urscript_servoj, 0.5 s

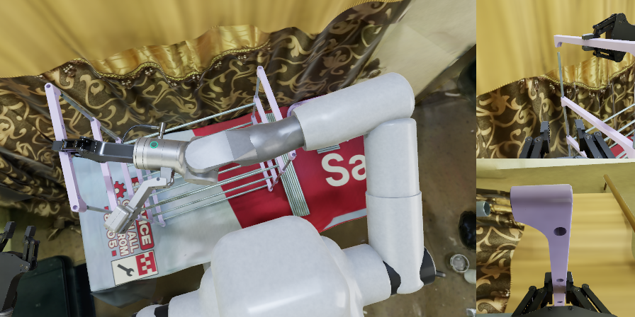R joints 110 9 -94 -103 20 25 -6, 352 308 676, 34 94 0, -2 1 100, 13. L joints 70 27 -92 -121 -80 16 -60, 239 434 608, 90 -43 2, -43 -90 -4, 30. Camera 121 44 1231, 23 -6 -97, -25 -97 0
servoj([1.9229, 0.1494, -1.6337, -1.7914, 0.3568, 0.4305, -0.1067]) # right
rq_move(210) # right
servoj([1.2219, 0.4716, -1.6143, -2.1083, -1.4009, 0.2871, -1.0557]) # left
rq_move(148) # left

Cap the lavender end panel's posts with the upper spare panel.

servoj([1.9138, 0.1475, -1.6362, -1.7944, 0.3566, 0.4416, -0.1171]) # right
rq_move(255) # right
servoj([1.2203, 0.4702, -1.6173, -2.1054, -1.3987, 0.2884, -1.0566]) # left
rq_move(147) # left
